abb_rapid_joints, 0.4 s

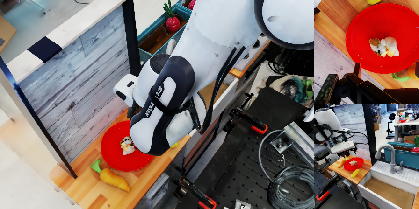R joints -2 48 11 -123 12 186 -60, 574 92 113, 24 15 -96, -76 64 -9, 86. Camera 235 377 938, 35 -41 -84, -76 -64 0
MoveAbsJ [-2.4,48.5,10.8,-122.9,12.1,186.2,-59.7], vmax, fine, tool0;
g_MoveTo 86.0;

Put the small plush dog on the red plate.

MoveAbsJ [-2.3,48.1,10.9,-123.2,12.1,185.9,-59.6], vmax, fine, tool0;
g_MoveTo 86.1;
